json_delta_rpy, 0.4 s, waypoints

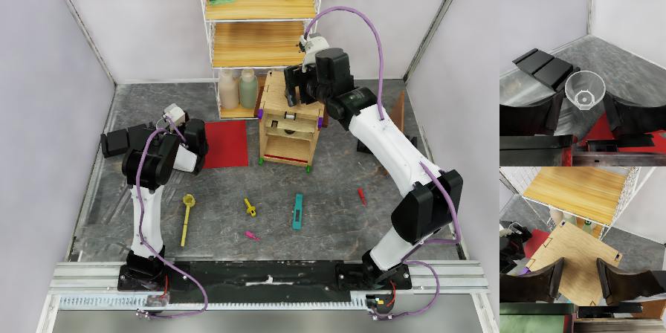R 440 -103 289, 82 34 -45, 38 -92 0, 70. L 480 322 43, 65 75 -11, 75 -66 -1, 78. Camera -189 12 955, 50 2 -87, 0 -100 -3

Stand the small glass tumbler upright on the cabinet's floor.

{"right": {"position": {"x": -2.4, "y": -0.1, "z": -11.5}, "rotation": {"roll": -0.9, "pitch": 2.4, "yaw": 0.5}, "grip": 0.84}, "left": {"position": {"x": 3.3, "y": -2.6, "z": 1.8}, "rotation": {"roll": -0.4, "pitch": -0.2, "yaw": -1.5}, "grip": 0.95}}
